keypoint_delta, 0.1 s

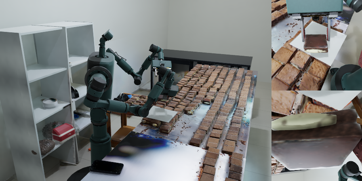R 192 672 1692, -12 77 62, -99 -13 -3, 68. L 199 551 1838, -1 49 -87, -100 -7 -3, 83. Base. Camera 800, 0 34 94, 100 0 0

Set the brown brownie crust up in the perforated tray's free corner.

R505499516495461539504463535 L498499514513475486504473490 B500500500
